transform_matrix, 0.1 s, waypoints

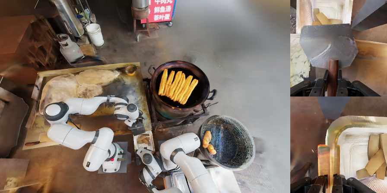R -22 -43 25, 13 2 -99, 98 12 13, 12. L 240 55 187, -3 1 -100, -21 98 1, 20. Camera -80 -31 1335, 46 -1 -89, -3 -100 0
right matrix: -0.124 0.984 0.129 -0.022 0.992 0.123 0.018 -0.043 0.002 0.130 -0.991 0.025; gripper: 0.012
left matrix: -0.978 -0.207 -0.031 0.240 -0.207 0.978 0.006 0.055 0.029 0.013 -1.000 0.187; gripper: 0.020

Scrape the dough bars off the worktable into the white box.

right matrix: -0.125 0.983 0.134 -0.021 0.992 0.124 0.020 -0.042 0.003 0.135 -0.991 0.025; gripper: 0.000
left matrix: -0.892 -0.445 -0.085 0.238 -0.437 0.894 -0.097 0.114 0.120 -0.049 -0.992 0.191; gripper: 0.000
